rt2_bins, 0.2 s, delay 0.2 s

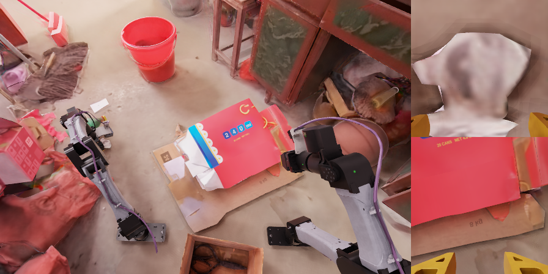R 208 -243 325, 54 14 -83, 25 -97 0, 30. L 406 613 38, 6 5 -100, -80 -60 -7, 65. Camera -115 21 966, 53 3 -85, 3 -100 -2

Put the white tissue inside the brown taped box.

0 128 128 128 128 128 128 173 128 128 125 128 128 128 78
